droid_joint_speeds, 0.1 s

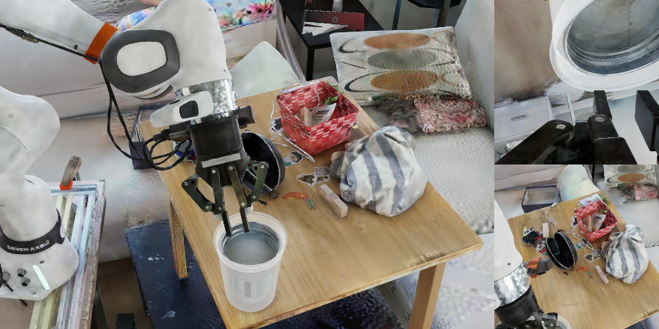R joints -27 -30 5 -145 -40 132 96, 408 -260 179, 16 -61 -78, 98 -1 20, 24. Camera 376 -894 867, 6 74 -66, 100 -9 -1

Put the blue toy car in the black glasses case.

[-0.01, -0.01, 0.00, -0.01, 0.01, 0.02, -0.02, 0.73]
